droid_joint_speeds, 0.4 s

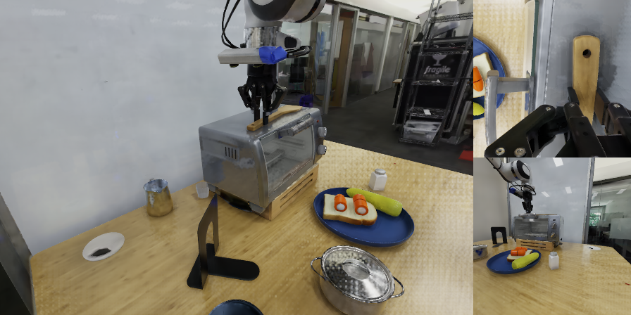R joints 8 27 -4 -77 2 105 82, 699 60 260, 0 0 -100, 98 19 0, 23. Camera 307 530 422, 66 -63 -41, -70 -71 -3

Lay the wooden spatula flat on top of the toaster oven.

[0.00, -0.01, 0.00, -0.01, 0.00, 0.01, 0.00, 0.55]
